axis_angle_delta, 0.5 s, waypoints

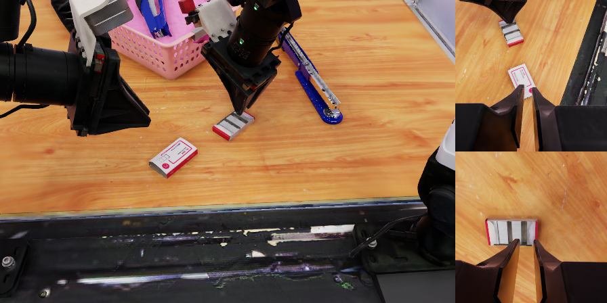R 256 -78 40, 28 29 -92, 72 -70 0, 17. L 144 60 123, 34 -83 -43, -92 -38 1, 8. Camera -218 -27 437, 68 -4 -74, -6 -100 0

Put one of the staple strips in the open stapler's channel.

right position: -1.0 0.8 -0.1; rotation: 0.96 0.13 0.26 0.6; gripper: 1.7
left position: -0.1 -0.1 0.2; rotation: -0.48 0.07 -0.88 0.5; gripper: 0.8
